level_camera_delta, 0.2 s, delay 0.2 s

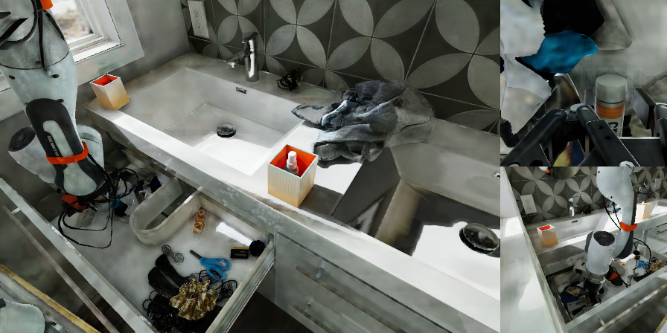R -530 677 534, -1 98 22, -71 15 -69, 40. Camera 444, -4 71 71, 100 5 0

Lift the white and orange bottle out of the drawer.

R502506501501500497499
